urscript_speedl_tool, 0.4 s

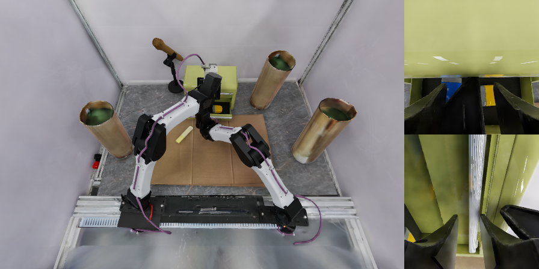R 12 730 646, 1 5 100, 0 -100 5, 27. L 14 683 636, 5 47 88, 100 0 -6, 56. Camera 853, -3 87 49, 100 3 0

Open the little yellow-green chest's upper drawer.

speedl(in_tool([0.003, 0.002, 0.012, 0.00, 0.00, 0.00]), a=5) # right
rq_move(171) # right
speedl(in_tool([0.000, 0.003, 0.013, -0.01, 0.00, 0.01]), a=5) # left
rq_move(86) # left
